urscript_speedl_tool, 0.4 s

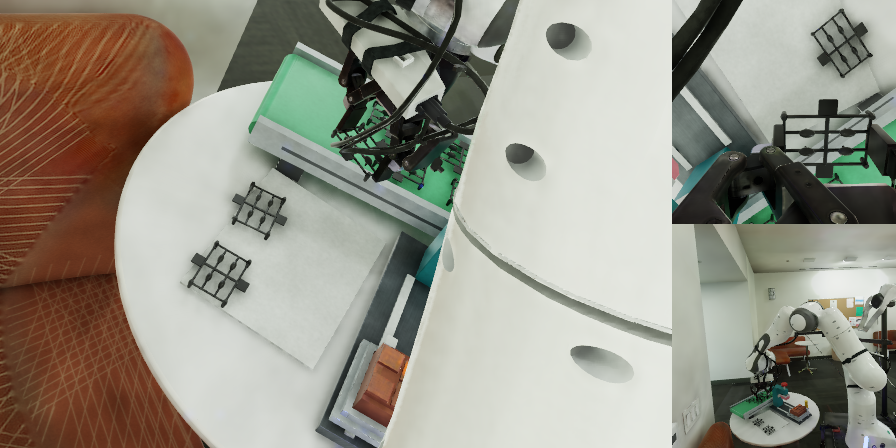R 279 569 652, 0 100 0, -59 0 81, 62. Camera 702, 30 69 66, 92 -40 0

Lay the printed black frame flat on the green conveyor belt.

speedl(in_tool([-0.075, 0.106, 0.018, 0.00, 0.00, -0.48]), a=5)
rq_move(193)
